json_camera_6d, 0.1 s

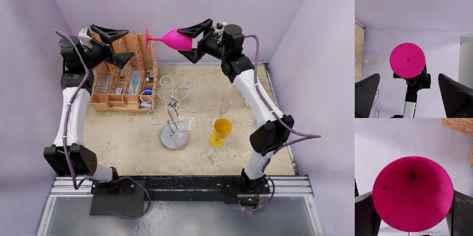R 18 -290 730, -79 -51 34, 3 52 85, 79. L -184 -272 709, 62 -67 41, 1 -51 -86, 88. Camera 951, 0 -49 -87
{"right": {"position": [0.018, -0.290, 0.730], "rotation": [0.613, -0.682, 0.400, 0.029, 0.525, 0.851], "gripper": 0.079}, "left": {"position": [-0.184, -0.272, 0.709], "rotation": [-0.788, -0.534, 0.306, 0.012, -0.511, -0.860], "gripper": 0.088}}

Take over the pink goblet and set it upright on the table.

{"right": {"position": [0.098, -0.272, 0.726], "rotation": [0.568, -0.768, 0.296, 0.088, 0.415, 0.906], "gripper": 0.039}, "left": {"position": [-0.173, -0.244, 0.689], "rotation": [-0.737, -0.646, 0.198, 0.124, -0.417, -0.900], "gripper": 0.089}}
